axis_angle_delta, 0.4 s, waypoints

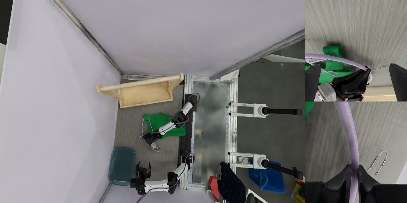R 459 98 33, 51 50 -70, 66 29 69, 10. L 434 328 124, -1 -16 -99, 100 0 -1, 88. Camera 388 -219 1258, 0 -6 -100, -100 -7 0

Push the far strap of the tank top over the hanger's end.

right position: 1.1 -1.2 -0.9; rotation: -0.14 0.03 -0.99 4.6; gripper: 0.0
left position: 0.0 0.0 0.0; gripper: 8.9
